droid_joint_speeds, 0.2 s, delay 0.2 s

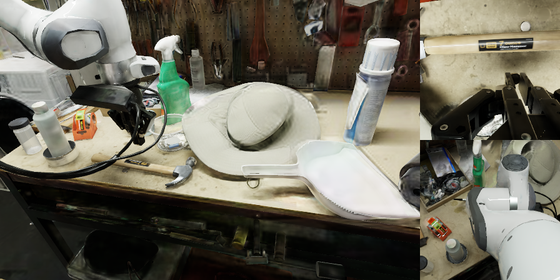R joints -21 6 -7 -130 2 138 -23, 471 -252 68, 1 0 -100, 12 99 0, 14. Camera -18 -617 437, 78 27 -56, 27 -96 -8

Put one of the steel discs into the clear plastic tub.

[0.05, 0.36, -0.07, 0.68, 0.06, -0.34, 1.26, 1.00]
